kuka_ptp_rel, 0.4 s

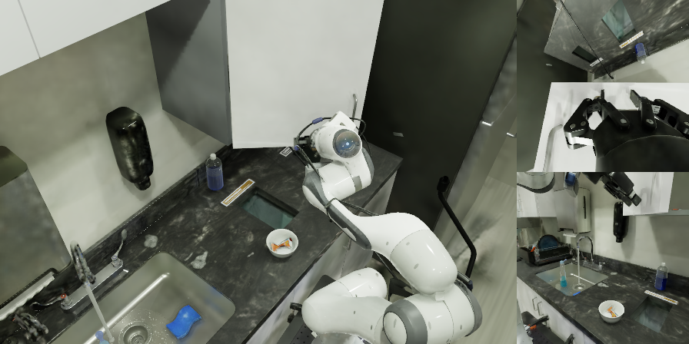R joints -26 -57 -15 -148 -27 142 22, 308 -316 496, 55 -55 -62, 73 68 4, 63. Camera -178 678 1419, 41 -59 -70, -82 -57 0

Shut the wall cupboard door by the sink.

PTP_REL {A1 21.51, A2 8.94, A3 -19.86, A4 11.60, A5 5.68, A6 3.73, A7 -20.06}
GRIP(61.8)
